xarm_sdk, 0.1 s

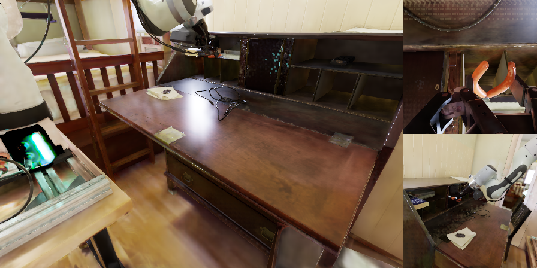R 691 -54 166, 63 -4 -78, 7 100 0, 50. Camera -38 -641 274, 65 59 -48, 66 -75 -2
arm.set_servo_cartesian([691.2, -53.9, 166.4, 180.0, 39.0, 175.9])
arm.set_gripper_position(477)

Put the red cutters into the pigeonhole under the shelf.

arm.set_servo_cartesian([713.0, -43.9, 125.3, 179.8, 40.2, 176.6])
arm.set_gripper_position(94)
